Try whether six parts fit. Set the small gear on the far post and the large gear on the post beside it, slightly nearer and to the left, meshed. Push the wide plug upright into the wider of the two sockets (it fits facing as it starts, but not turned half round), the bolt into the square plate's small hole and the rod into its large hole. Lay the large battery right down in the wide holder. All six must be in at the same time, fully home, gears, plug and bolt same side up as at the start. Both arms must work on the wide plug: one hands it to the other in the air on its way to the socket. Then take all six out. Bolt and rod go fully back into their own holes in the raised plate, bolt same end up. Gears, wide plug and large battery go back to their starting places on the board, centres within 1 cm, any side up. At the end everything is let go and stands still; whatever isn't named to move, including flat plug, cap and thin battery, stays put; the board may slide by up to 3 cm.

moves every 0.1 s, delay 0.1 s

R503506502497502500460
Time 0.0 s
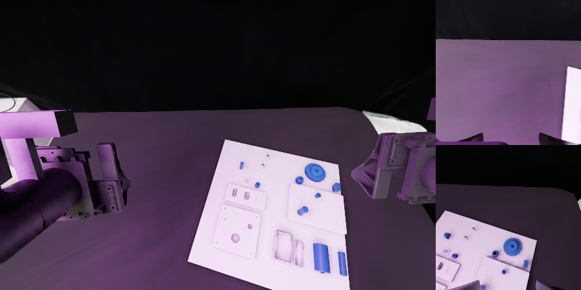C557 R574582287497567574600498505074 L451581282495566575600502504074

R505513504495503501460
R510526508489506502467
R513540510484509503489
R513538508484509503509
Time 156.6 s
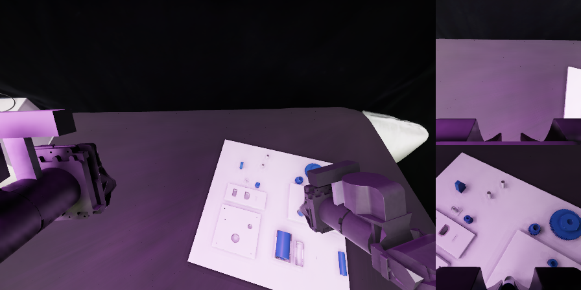C557 R556625281483576563597500526013 L450581282495567574600502504025

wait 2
R500500500
R500502499
R500503499499500500490
R500504499
R500504500498500500490
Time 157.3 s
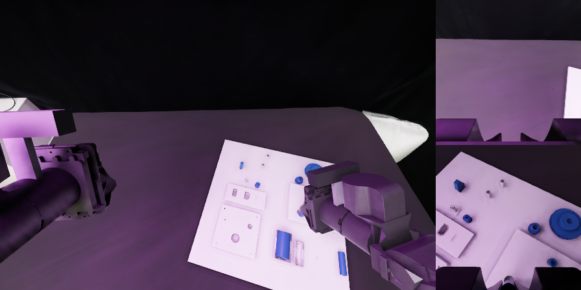C557 R557625281483576563597500526013 L450581282495567574600502504025

R500505499
R500506499
R500506500498500500490
R500506500
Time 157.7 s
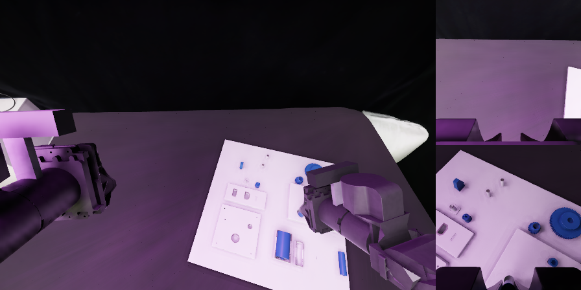C557 R557626281484577562597500526013 L450581282495567574600502504025

R500507500
R500506500
R500507500
R500506498500500500490
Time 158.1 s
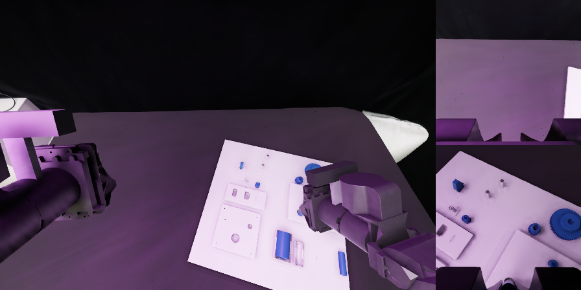C557 R556626281484576563597500526013 L450581282495567574600502504025

R500506497502500501490
R500505495505499502490
R500503495506499502490
R500500495507499502490
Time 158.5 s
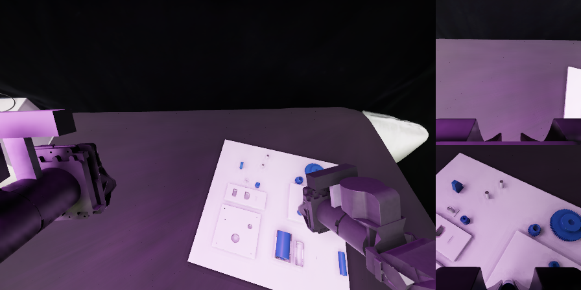C557 R557627281483572567597500525013 L450581282495567574600502504025

R500500495507499502490
R500501495504499502490
R500502495
R500505495
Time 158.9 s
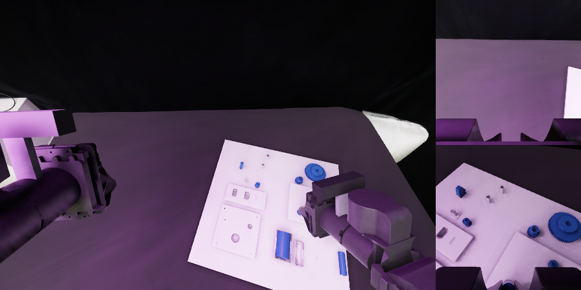C557 R557627281481567572597500525013 L450581282495567574600502504025

R500507494
R500508495
R499509496
R499508497
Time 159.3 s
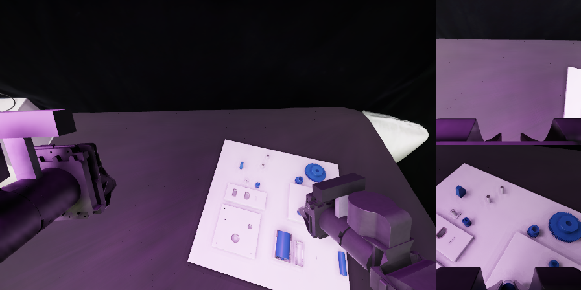C557 R557628281481566572597500525013 L450581282495567574600502504025

R499507498
R499506498
R499504499
R499504499
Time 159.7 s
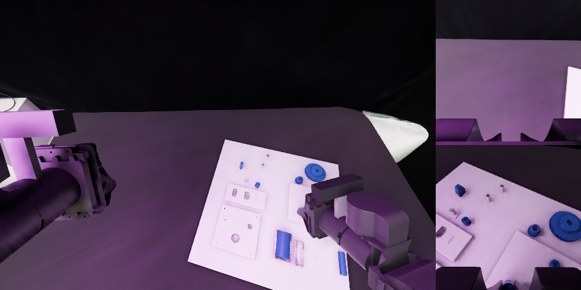C557 R557629281481567572597500525013 L450581282495567574600502504025

R499503499
R499503499
R499503499
R499502499
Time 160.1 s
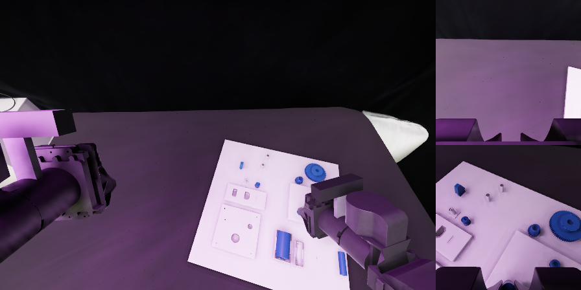C557 R557629281481567572597500525013 L450581282495567574600502504025

R499502499
R499502499
R500502499
R500502499
R499502499
R499502499
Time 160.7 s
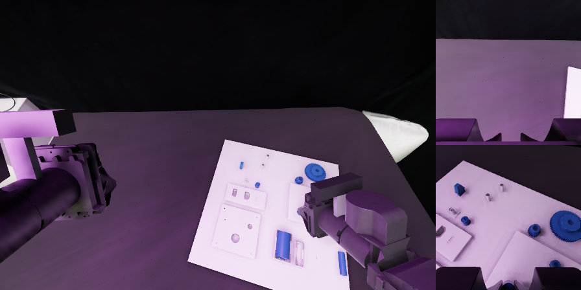C557 R557629281481568571597500526013 L450581282495567574600502504025

R500502499
R500502499
R500500499500500500517
R500499500500500500517
R500499500500500500516
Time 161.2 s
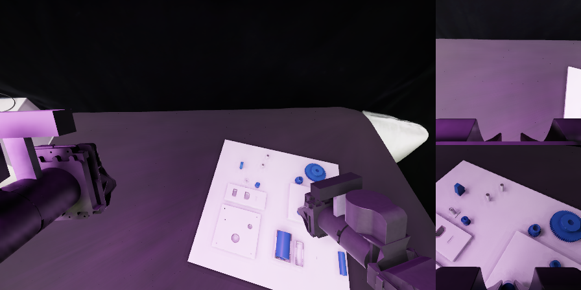C557 R557630281481568571597500526031 L450581282495567574600502504025

R499496501
R499486502504500501500
R499477502506500502500
R500467498506500502500
